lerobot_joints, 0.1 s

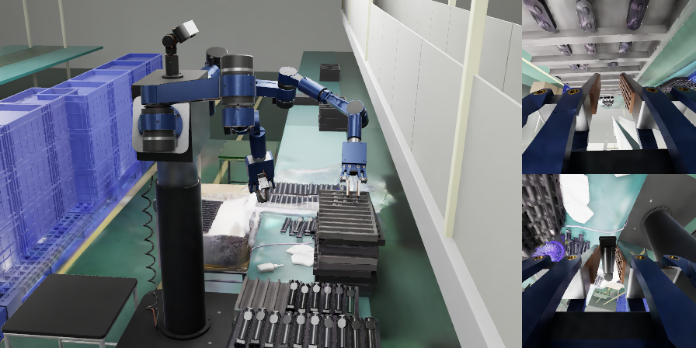R joints 3 40 -132 -94 -47 -9, 254 -80 226, 1 44 -90, -95 -29 -15, 20. L joints 5 74 -42 33 -53 75, 550 -40 236, -2 -71 -70, 100 -2 0, 26. Camera 430 -1775 928, -10 93 -34, 99 11 0
{"right_j1.pos": 2.9, "right_j2.pos": 40.4, "right_j3.pos": -132.0, "right_j4.pos": -94.5, "right_j5.pos": -47.2, "right_j6.pos": -9.1, "right_grip.pos": 27, "left_j1.pos": 5.5, "left_j2.pos": 74.2, "left_j3.pos": -42.3, "left_j4.pos": 33.4, "left_j5.pos": -52.7, "left_j6.pos": 74.6, "left_grip.pos": 34}

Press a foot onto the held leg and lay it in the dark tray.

{"right_j1.pos": 2.9, "right_j2.pos": 40.4, "right_j3.pos": -132.0, "right_j4.pos": -94.5, "right_j5.pos": -47.2, "right_j6.pos": -9.1, "right_grip.pos": 0, "left_j1.pos": 5.9, "left_j2.pos": 71.6, "left_j3.pos": -45.5, "left_j4.pos": 33.7, "left_j5.pos": -51.9, "left_j6.pos": 74.5, "left_grip.pos": 36}
